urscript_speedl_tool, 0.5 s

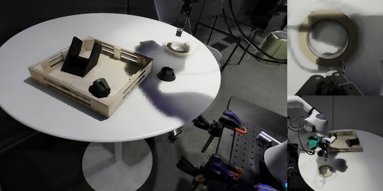R 177 276 687, -4 100 1, -29 0 -96, 46. Camera 382, 7 69 72, 100 -10 0

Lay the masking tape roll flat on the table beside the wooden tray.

speedl(in_tool([0.000, 0.000, 0.004, 0.00, 0.00, 0.00]), a=5)
rq_move(114)
